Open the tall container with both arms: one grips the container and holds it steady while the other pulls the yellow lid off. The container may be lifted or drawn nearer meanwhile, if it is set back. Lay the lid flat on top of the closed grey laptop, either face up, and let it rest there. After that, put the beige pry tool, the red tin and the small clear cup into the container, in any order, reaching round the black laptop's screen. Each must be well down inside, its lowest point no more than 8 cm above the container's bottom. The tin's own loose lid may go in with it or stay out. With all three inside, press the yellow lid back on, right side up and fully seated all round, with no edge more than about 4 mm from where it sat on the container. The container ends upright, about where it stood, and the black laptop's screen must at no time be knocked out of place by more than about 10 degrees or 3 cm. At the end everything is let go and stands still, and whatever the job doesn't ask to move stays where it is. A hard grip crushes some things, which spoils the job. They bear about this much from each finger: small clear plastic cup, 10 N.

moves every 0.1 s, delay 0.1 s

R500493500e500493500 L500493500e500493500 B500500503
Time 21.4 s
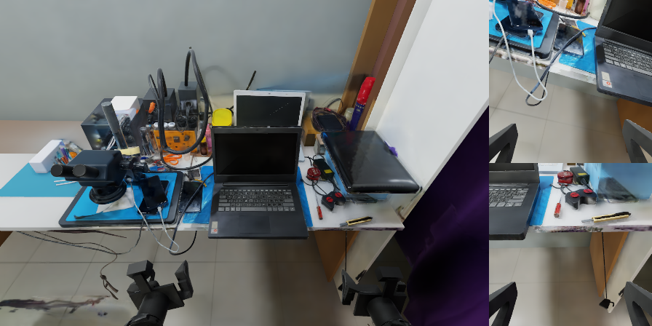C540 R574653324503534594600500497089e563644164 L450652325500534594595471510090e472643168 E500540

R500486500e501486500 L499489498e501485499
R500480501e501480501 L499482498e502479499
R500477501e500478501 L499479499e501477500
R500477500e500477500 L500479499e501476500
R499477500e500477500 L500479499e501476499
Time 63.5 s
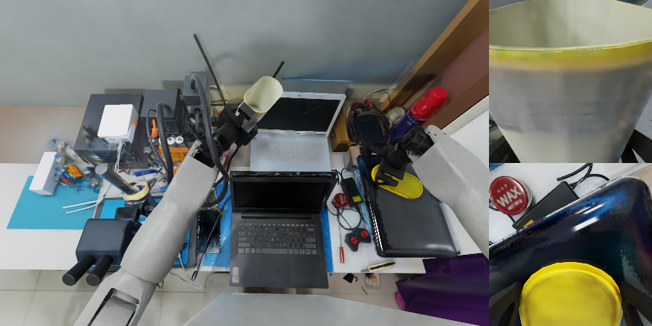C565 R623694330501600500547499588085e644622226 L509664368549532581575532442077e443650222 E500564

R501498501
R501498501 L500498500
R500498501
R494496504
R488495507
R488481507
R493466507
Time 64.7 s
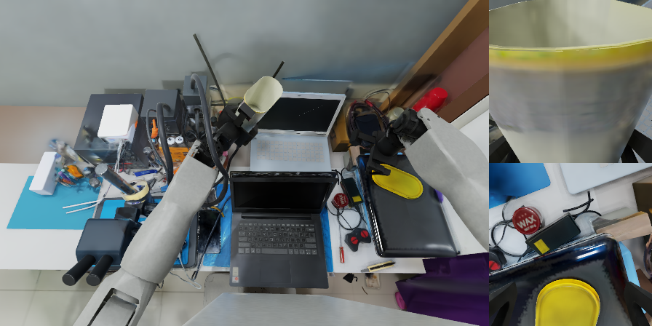C565 R606681336498600503535498594089e643621233 L509664368549532581575532442077e443650222 E500564

R455466526506482504489
R453465526507480504485
R451466525507479505492
R450467524506477505487e491489533
R450467524506477505492e491486535
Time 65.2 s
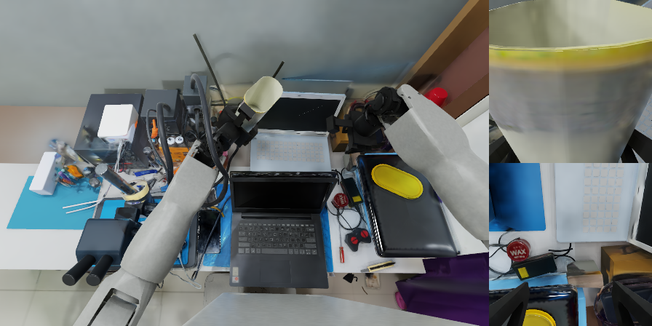C565 R583667346488599509501491600067e637622245 L509664368549532581575532442077e443650222 E500564

R452464526508476505487
R455461529509477505492
R453465525508477505487
R451470521507476505492e483488533
R453471520507477505487e484485533
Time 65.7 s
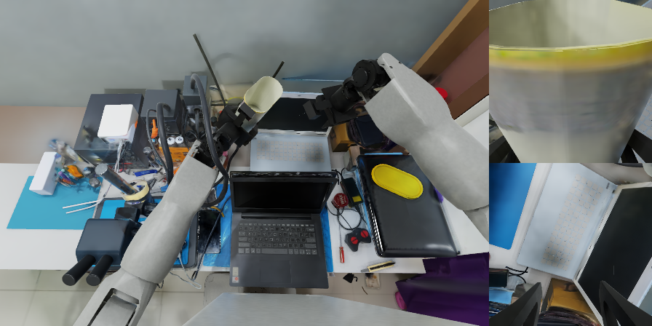C565 R562654356477597513465480592048e631618258 L509664368549532581575532442077e443650222 E500564

R459470522507478504492
R466469523507481504493
R466474518506483504500
R469480513504486503500
R474484511503487503500e489485520
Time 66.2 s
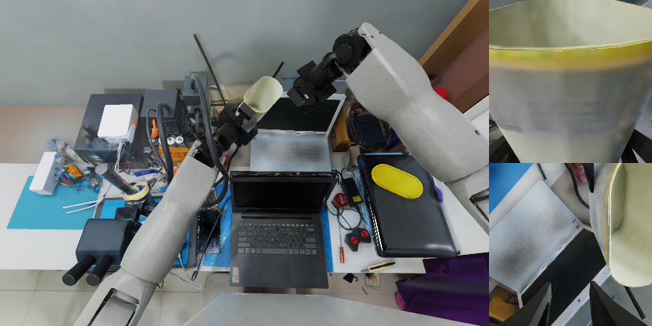C565 R541642365465593512435467568032e623613272 L509664368549532581575532442077e443650222 E500564

R479485510503489502500e493484518
R483484511503491502500
R493487510502496501500
R497494504
R499497501
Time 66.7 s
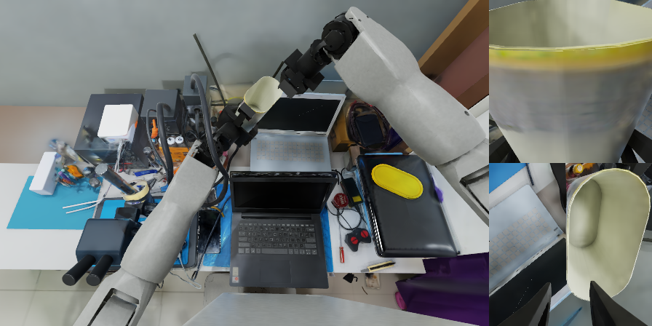C565 R533637369461592509426463557032e618610279 L509664368549532581575532442077e443650222 E500564

hold
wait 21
R496510501
R493521502499500500500
R490530502498499501500
R490533501
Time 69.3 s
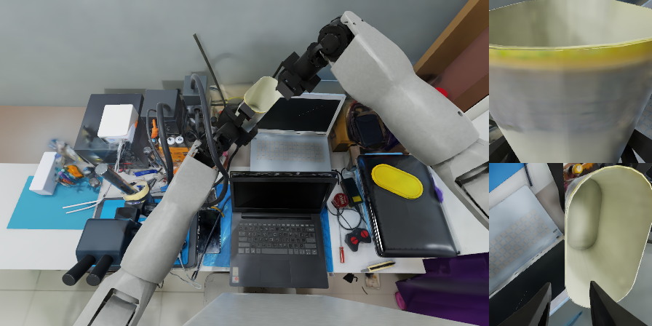C565 R531642370460591508427463557032e617611279 L509664368549532581575532442077e443650222 E500564

R492527502498500500500
R494521502
R495515503
R496512502
R498506502500500500468
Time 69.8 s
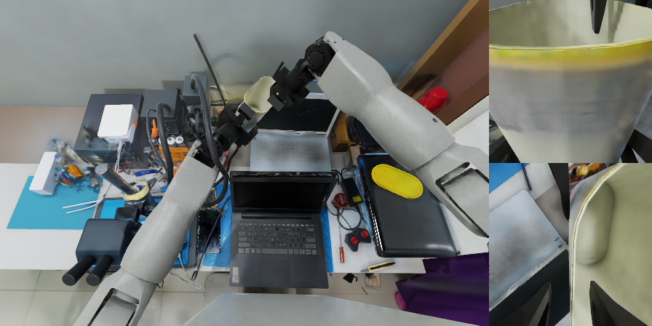C565 R528653370460591506427464558032e612614279 L509664368549532581575532442077e443650222 E500564

R499503500500500500468
R500499500500500500483
hold
hold
hold
L500498500500500500515
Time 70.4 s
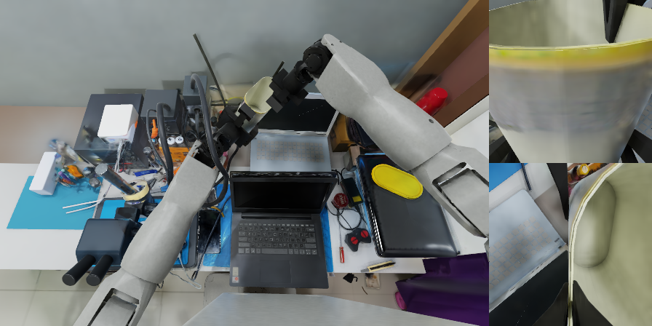C565 R527655370460592505427465558003e611615279 L509664368549532581575532442077e443650222 E500564

L500498500500500500515
L500498500500500500513
hold
R500498501
R501497502
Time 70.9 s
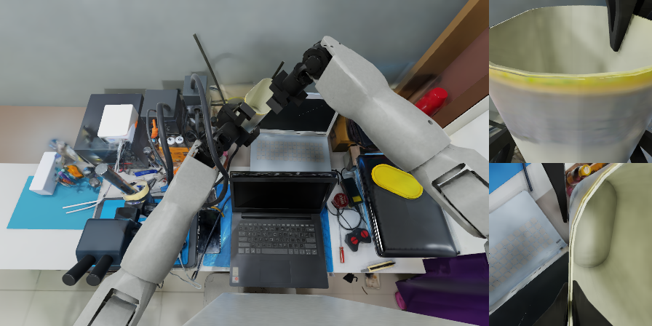C565 R528656370460592505427465558003e611615278 L509663368549532581575532443090e443650221 E500564

R500497501
R500497501 L495496492
R500497501 L490493484
R500497501 L483488471
R500497501 L477490462
R500498500 L472492456497497498500
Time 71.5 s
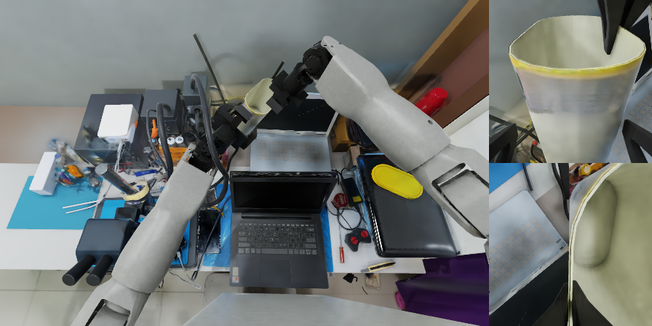C565 R528656370460592505427465558003e611615279 L505659362549530582575533443090e440650216 E500564

R500498500 L469495454495495497500
R495499503501493496498 L469504458492491494486
R489499506502486492498 L471511463491488493486
R483497508503483491498 L473515470490487492483
R479495508503483492498 L477516472489487491492
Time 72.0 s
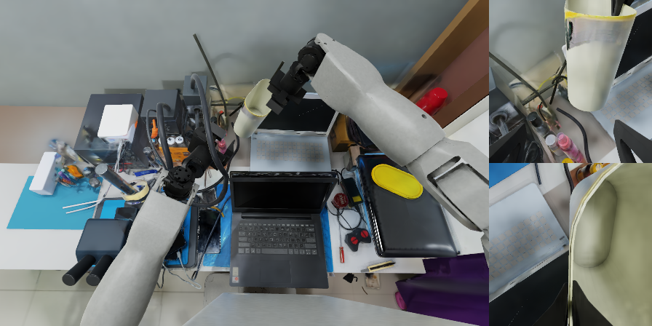C565 R527658371467594502418470549003e608613282 L488659344540536585584522451073e435648195 E500564

R481496508503483491498 L478513475490487491486
R483497509503484491498 L478512476491486491492
R484498508503484491498 L480511479492488492489
R483499507502483491498e480477521 L485511481492490493494
R483505507502483490498e479476521 L492505489495495496500
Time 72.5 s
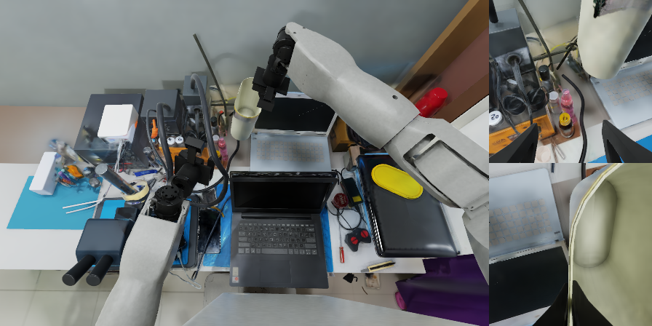C565 R519658375482598499404482521003e597607291 L477666334527545585595503468052e444647181 E500564

R484506509503484490498 L497500496
R485521507503487493498 L500497500
R486540502502490494498 L501497500
R491555494499495496498e480505499 L501497500
R496560489498498498498e485506497 L500498500
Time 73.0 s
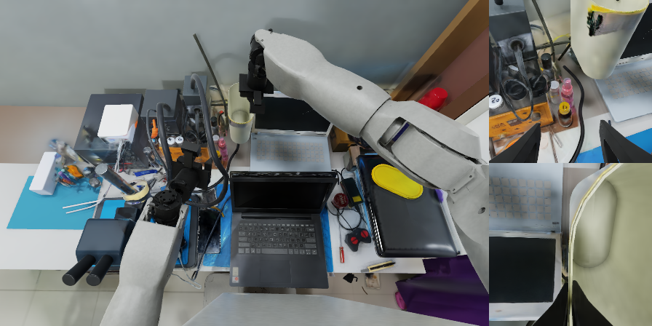C565 R512668379494600501400494498003e586603296 L476668332525547585596500472050e447647178 E500564

R499547493
R502534499
R500525499
R498523495
R496513495e495495502
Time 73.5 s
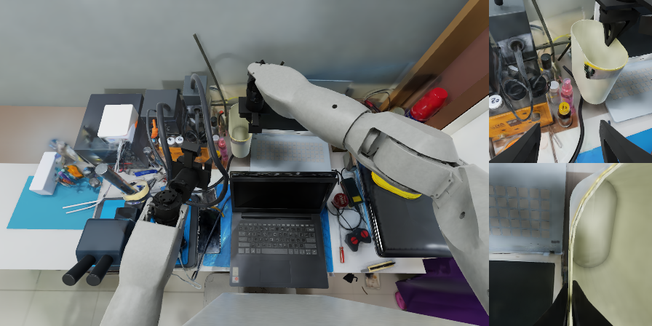C565 R512689377495600500400495498003e581606295 L476667332525547585596500472050e447647178 E500564

R498505496e499493504
R501498501
R501493506
R501496503
hold
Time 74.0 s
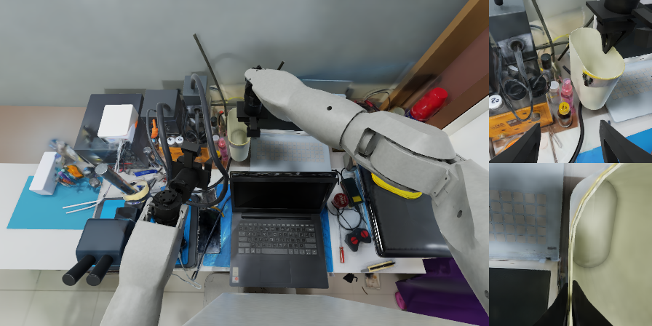C565 R511691375495600500400495497003e580605295 L476667332525547585596500472050e447647178 E500564

R501501498 L500498500
L500498500
hold
hold
hold
hold
R500498500
R500498500
R500498500
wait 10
R502508501501501499498
R503518501501502498498
R503524500
R500525497500501499498
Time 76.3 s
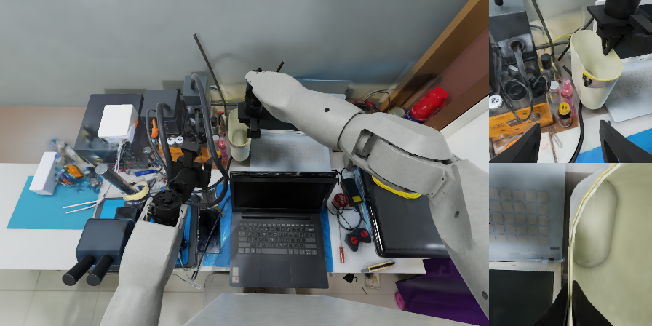C565 R512695376496600501400496500003e578606295 L476667332525547585596500472050e447647178 E500564

R498519497e489498501
R498513499e491495502
R498505503
R498504502
R499503499
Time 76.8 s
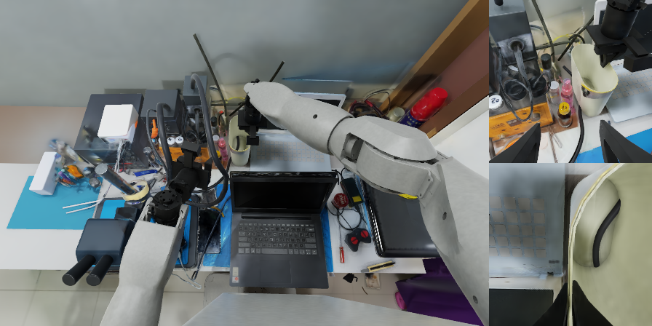C565 R512704375496600500400496501003e574607295 L476667332525547585596500472050e447647178 E500564

hold
hold
hold
hold
hold
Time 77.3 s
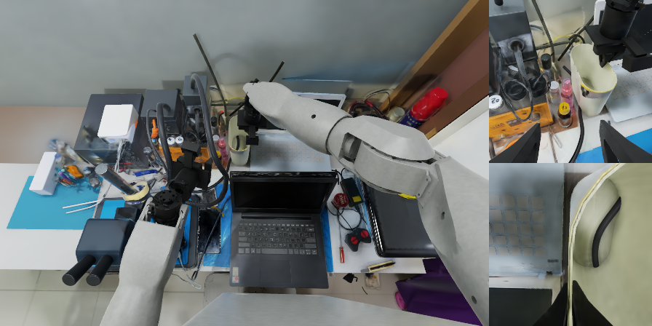C565 R511704376496600501400496501003e573607295 L476667332525547585596500472050e447647178 E500564

L500498500
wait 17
R501499499500500500524
R501500499500500500524
R501499500500500500518
R499496502
R499495503
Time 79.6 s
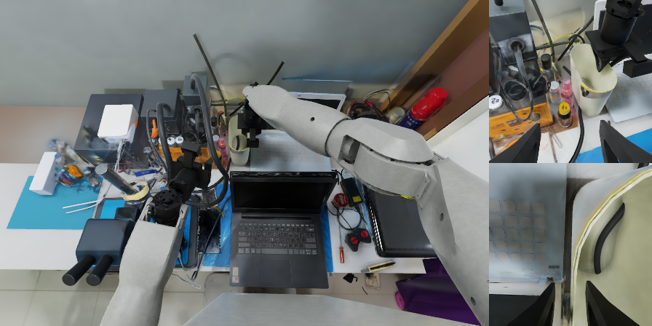C565 R512706374497600500400497500025e573608294 L476667332525547585596500472050e447647178 E500564

R500495503
R500495503
R500489502
R499483501
R500472500
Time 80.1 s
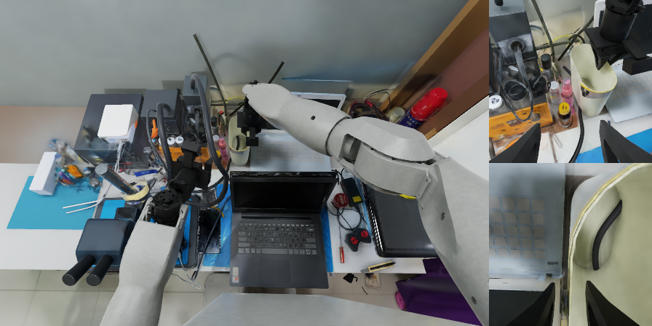C565 R511704375497600501400497499025e574607295 L476667332525547585596500472050e447647178 E500564

R502464501
R504461499501503502500
R505461497503506503500
R507471490504511505500e542490499
R510480485504514506500e544495494
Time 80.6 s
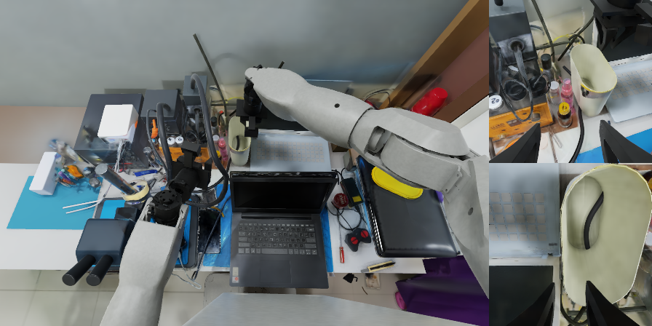C565 R510688375495600503400495503025e584603296 L476667332525547585596500472050e447647178 E500564

R514483481505518508500
R514484478505520509500
R515486472505522511500
R515487470505523512500
R515488468504524514500
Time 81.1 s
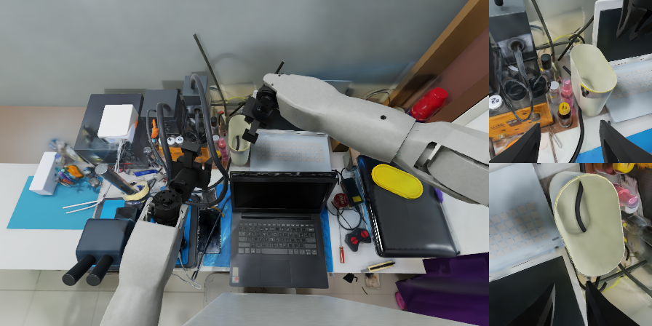C565 R514676367482596520410475537025e607605288 L476667332525547585596500472050e447647178 E500564

R516489468503524514500
R516490467502523515500
R516490467502523516500
R516492466501523516500
R516493465501522516500
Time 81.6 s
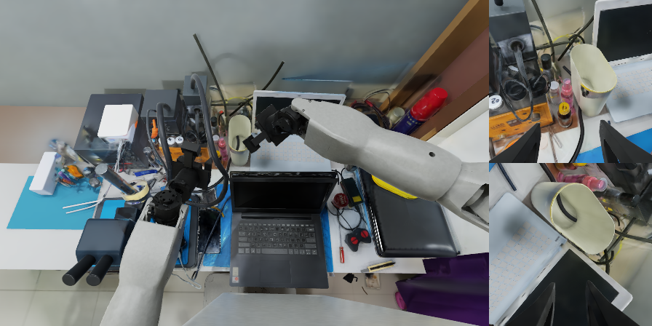C565 R520668355469587539443450566025e625612271 L476667332525547585596500472050e447647178 E500564

R515495466500520516500e523519452
R511500474499513510500e514514465
R511499474499515512500e513515461
R512495470499519516505
R514491465500522520505
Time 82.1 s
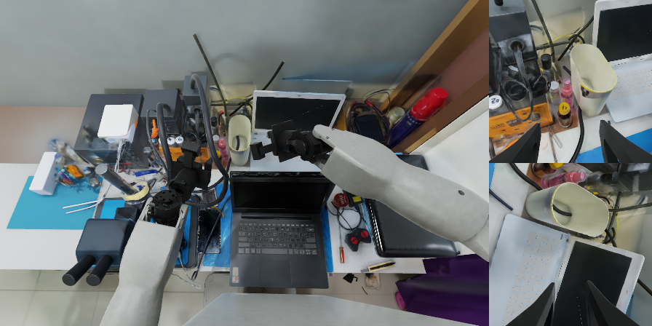C565 R525663345463577552478438575026e634620253 L476667332525547585596500472050e447647178 E500564

R520498459499524520504e512522429
R522498456499526522500e507526417
R526497453500530525500e501528404
R531495449501534528500e495529389
R538499443502538530500e487530371
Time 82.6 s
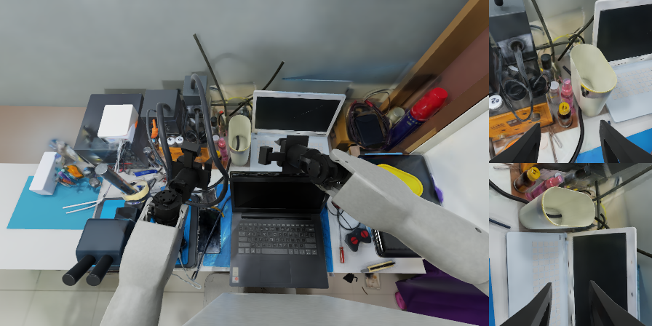C565 R530660336461567563510435575030e636627234 L476667332525547585596500472050e447647178 E500564

R546502437502543532500e477529354
R554506431504548533500e465527337
R563510426505554534500e453523321
R574518420505559535505e440517308
R585525414506565535505e427509296
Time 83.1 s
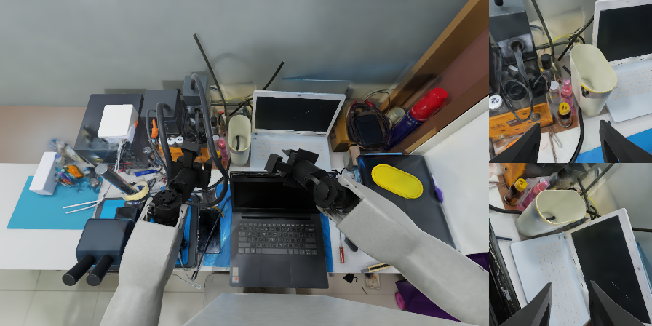C565 R533659328462558573536437569031e633633215 L476667332525547585596500472050e447647178 E500564

R596534408506570536500e413500289
R607543402506575536500e401491285
R617552396505580537500e390482285
R626562389503585538500e380474287
R635571382502589539500e374466293
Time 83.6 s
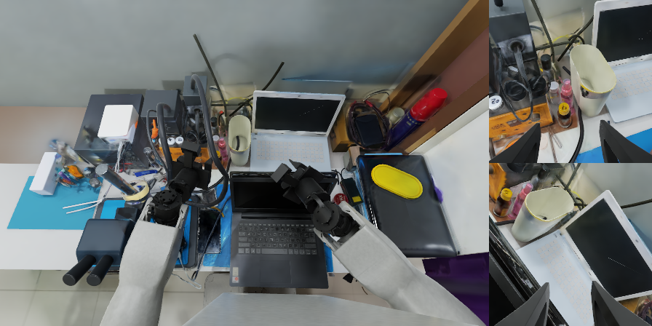C565 R536661322468549581559443557035e624638195 L476667332525547585596500471050e447647178 E500564

R642581375500593541500e369458302
R648589368498596543500e367451313
R641586374497590539500e384449334
R645592368495592541500e386444347
R645597364494594542505e388441362
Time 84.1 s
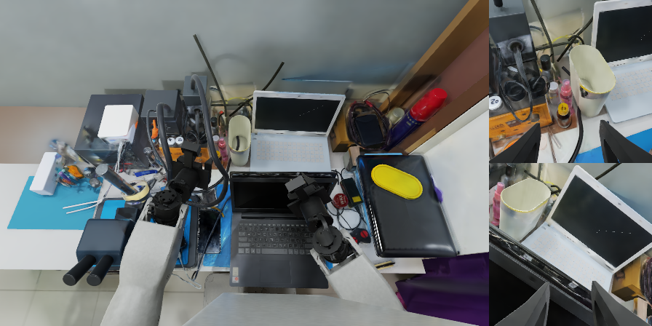C565 R545665313485541590584458533035e603640168 L476667332526547585596499471050e447647178 E500564

R634591372493585537505e407444383
R629592370493584538500e411446400
R621592371493582538500e416449417
R610589376493578537500e423455434
R592582385495571535500e432463452
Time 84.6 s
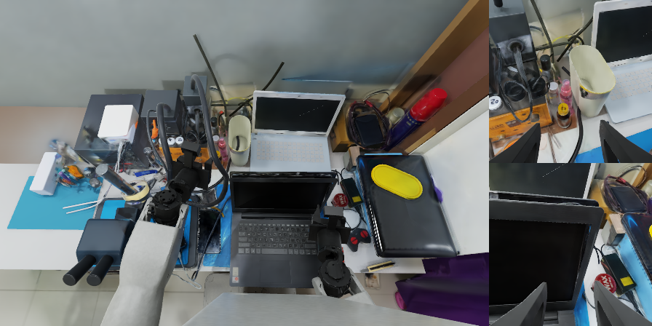C565 R571681294523543587597488480039e580632144 L476667332526547585596499471050e447647178 E500564

R569570401497559529500e444473469
R546553425500546522500e457484484
R525536452502532515500
R515521476505522510500
R518518480506521508500e492503504
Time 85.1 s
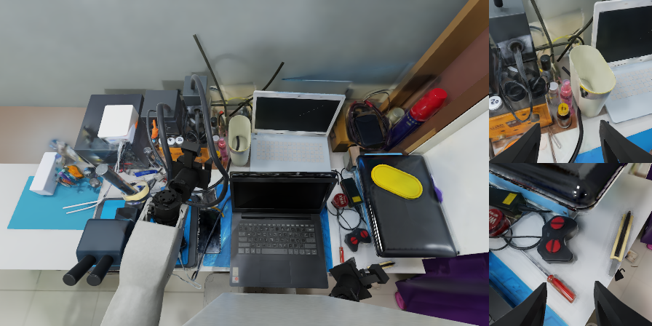C565 R595707259559560554556517419039e560623134 L476667332526547585596499471050e447647178 E500564

R514518482504518507500e502505504
R514518484503515505500
R518514489503513503500
R515514492503512503500e506507507
R511515500502507503500e517510508
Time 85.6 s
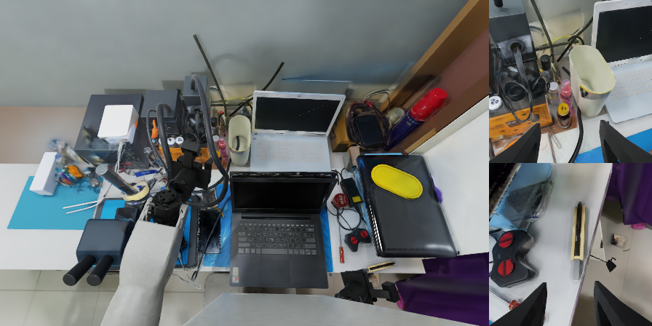C565 R605716250568563538525529408039e557626137 L476667332526547585596499471050e447647178 E500564

R515515507
R515507506
R506501503
R498498501
R497499499
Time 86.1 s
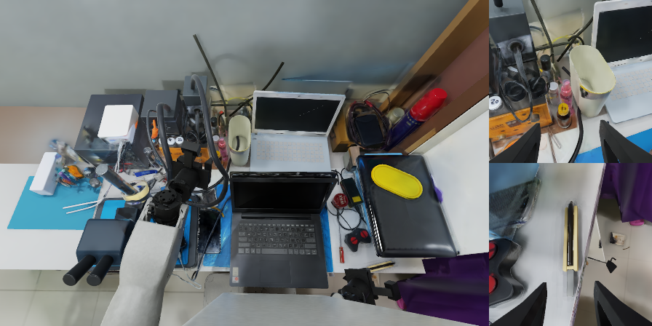C565 R610722252568563536522530407039e562629141 L476667332526547585596499471050e447647178 E500564

R498499499
R499498499
R499498499
hold
hold
hold
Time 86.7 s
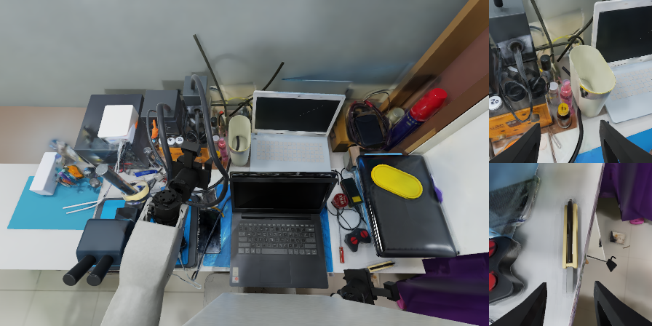C565 R610722251568564536521530407039e562629141 L476667332526547585596499471050e447647178 E500564

hold
hold
hold
hold
L500498501
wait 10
R507505505501501500500
R513511509
R518515512 L500498500
R519513515e518512517
R517510513e519510514
R516508510
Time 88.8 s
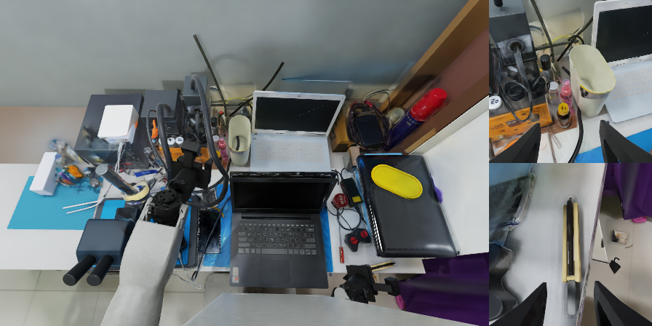C565 R615728255568564536519531407039e565633145 L476667332526547585596499471050e447647178 E500564

R512506507
R509506505
R505503503500500499468
R503500502500500499468
R503498501500500499481
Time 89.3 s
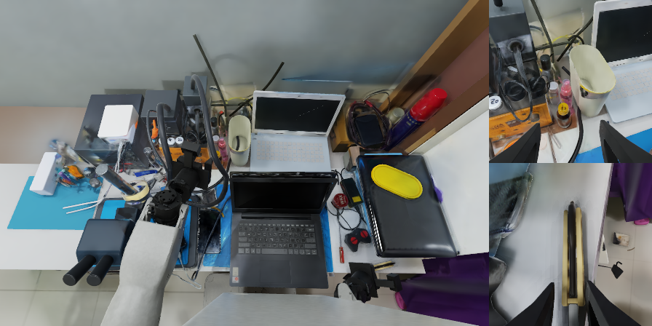C565 R618731257568564536520531407027e568635148 L476667332526547585596499471050e447647178 E500564

R502498501499500500487
R502498501499500500487
R502498502500500499487
R502498501
Re505498500
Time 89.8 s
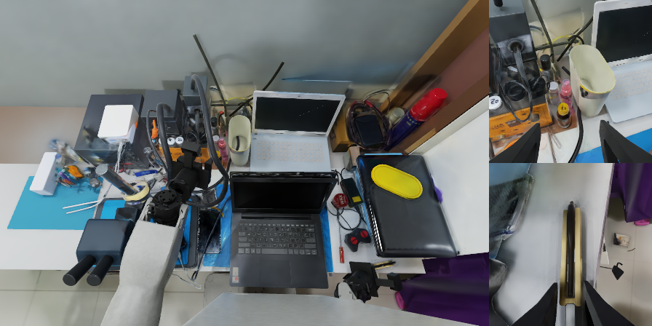C565 R619731258568563536520531407021e569636149 L476667332526547585596499471050e447647178 E500564

L500498500
R500498500
hold
hold
hold
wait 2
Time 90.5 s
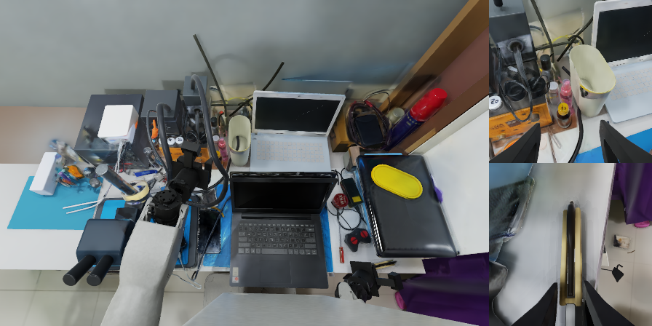C565 R619731258569563536520531407021e570636149 L476667332526547585596499471050e447647178 E500564

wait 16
R499493499
R497488498
R493482497
R490479495
R485477492
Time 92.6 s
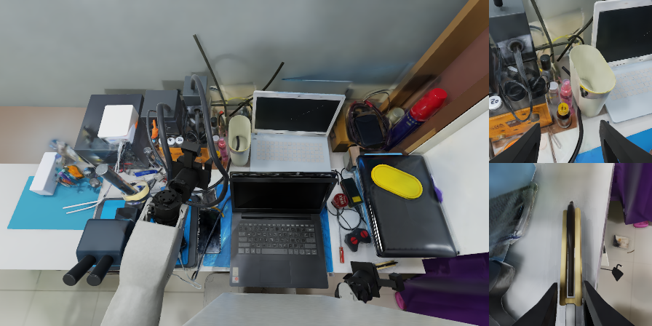C565 R619728257569563536519531407021e570635147 L476667332526547585596499471050e447647178 E500564

R481476490
R477478489498496502490
R475480490496493503490
R477485495494489503490
R481488499493485503490e507487487
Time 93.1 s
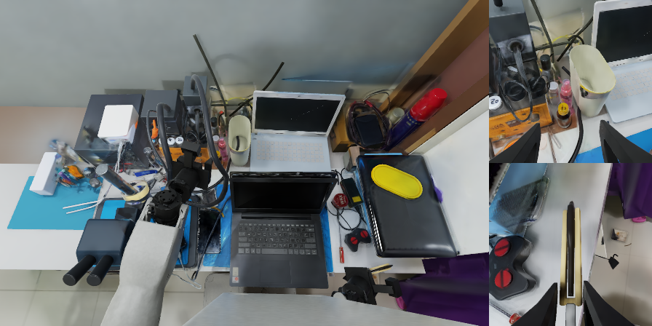C565 R607718253565566537524529407021e568628139 L476667332526547585596499471050e447647178 E500564

R482489504492481503490e512488488
R481488505492479503490
R477487507491475503490
R478487509491472502490e530489493
R479485511493471502490e532490496
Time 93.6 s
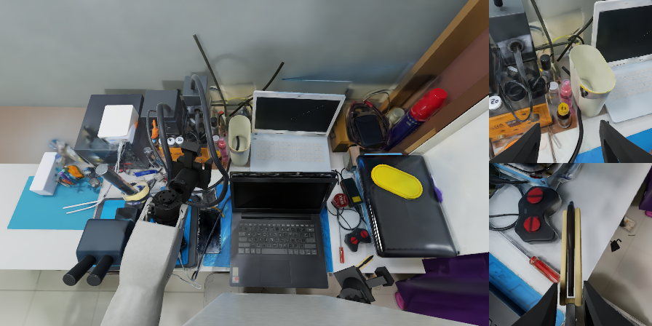C565 R595714255545576546554518418021e577623134 L476667332526547585596499471050e447647178 E500564

R479485511494472502490
R476485512495471501490
R480484514496470500490
R481482516497470500490
R480481517499470500490
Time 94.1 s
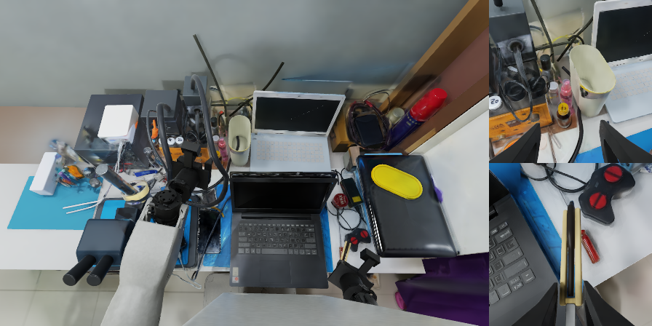C565 R584708260516583554587514452021e597620135 L476667332526547585596499471050e447647178 E500564

R481479519501470499490
R481480519501469499490
R481478520502469499490
R482476522504469499490e561490543
R482474524506468499490e561487549
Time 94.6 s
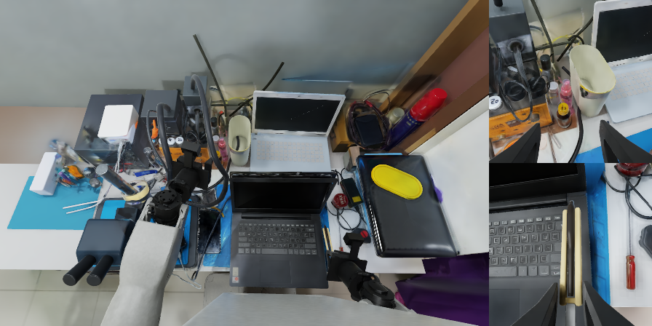C565 R573700268488582556599515498021e622618146 L476667332526547585596499471050e447647178 E500564

R480473525506466499490e560486554
R480470527508465499490e557485559
R480467530509465499490e553484562
R481465532511465499490e547484563
R481464533512465499490e540484562
